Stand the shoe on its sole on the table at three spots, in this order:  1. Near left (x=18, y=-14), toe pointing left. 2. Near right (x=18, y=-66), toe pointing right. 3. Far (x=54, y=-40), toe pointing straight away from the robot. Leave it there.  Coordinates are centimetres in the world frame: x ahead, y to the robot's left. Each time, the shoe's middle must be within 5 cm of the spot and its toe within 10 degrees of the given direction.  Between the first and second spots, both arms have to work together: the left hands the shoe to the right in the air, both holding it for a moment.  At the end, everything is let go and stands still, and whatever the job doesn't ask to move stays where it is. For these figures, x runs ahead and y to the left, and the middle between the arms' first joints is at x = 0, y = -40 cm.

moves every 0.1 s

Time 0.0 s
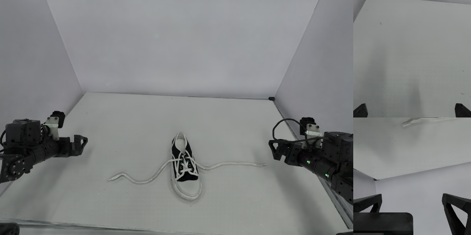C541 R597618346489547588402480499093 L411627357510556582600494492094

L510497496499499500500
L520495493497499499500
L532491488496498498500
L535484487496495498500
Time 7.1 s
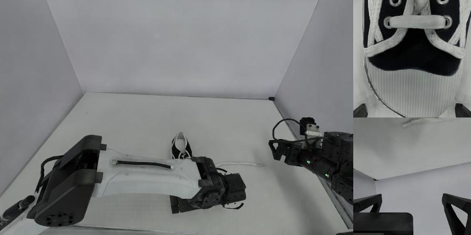C541 R597618346489547588402480499093 L517647312492592539598500519094

L499501520
L499500521
L499500518501501500500
L499500517
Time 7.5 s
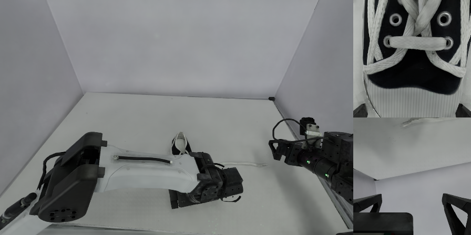C541 R597618346489547588402480499093 L517647316492592539598500520094

L500500516
L500500516
L500500517501501501500
L500500515
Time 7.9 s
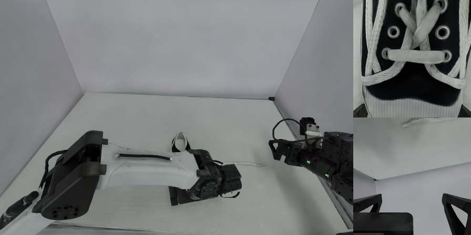C541 R597618346489547588402480499093 L517647318492592539598500520094

L500500512
L498500509
L498499508
L498499508
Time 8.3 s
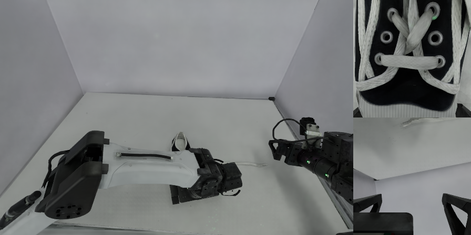C541 R597618346489547588402480499093 L518647319492592539598500520094

L497499508
L498499506500501500460
L499499504501501500460
L500500501501501500460
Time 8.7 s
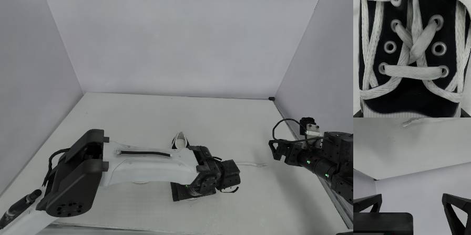C541 R597618346489547588402480499093 L517647320491592539598501519084

L500500501501500499460
L500500501501500499460
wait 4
L500490501501500498490
L500480501502500496490
L495461501503503492490
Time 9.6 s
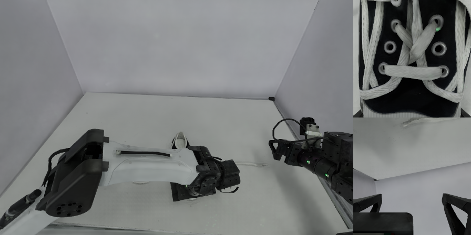C541 R597618346489547588402480499093 L516647320492592539598501519084

L490443500504505489490
L478439500504512489490
L473438502505516488490
L480450503505515489490
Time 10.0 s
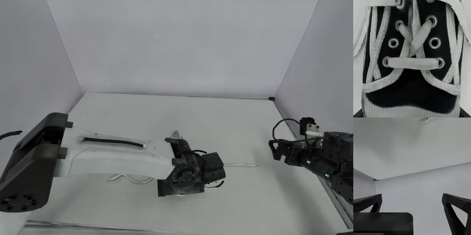C541 R597618346489547588402480499093 L506638319498591540600499508084

L480464503505518491490
L480475502505521493490
L486482500504518493490
L482480501503519494490
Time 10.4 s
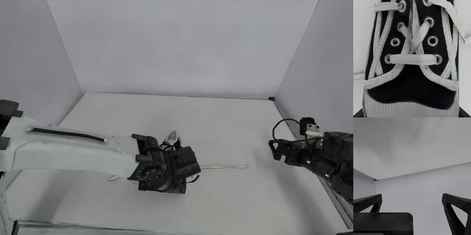C541 R597618346489547588402480499093 L496635319505591542599499490083

L480481501503520493490
L486482500503517493490
L482482499503519493490
L481484499503522494490
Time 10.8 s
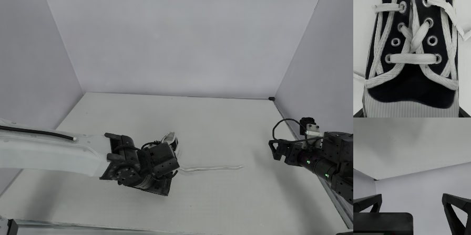C541 R597618346489547588402480499093 L486634320510590542596501474083

L487486498503518494490
L483485497502521494490
L482487497502523495490
L488489497502519494490
